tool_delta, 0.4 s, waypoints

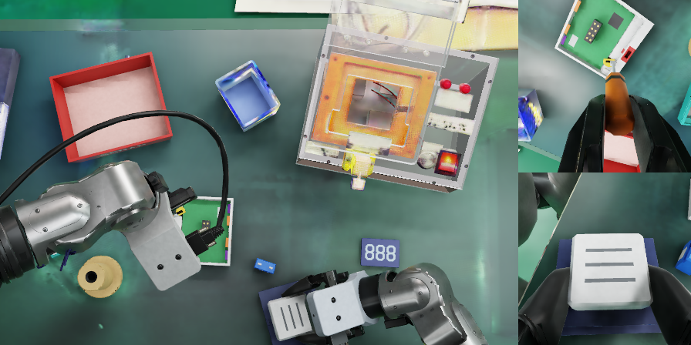R 57 840 -55, -80 55 -23, -26 2 96, 50. L -102 739 67, 10 100 1, -87 9 -48, 17. Camera 859, 1 99 15, 100 -1 0

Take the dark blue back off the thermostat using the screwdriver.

R500500500500500500514 L500500500500500500483
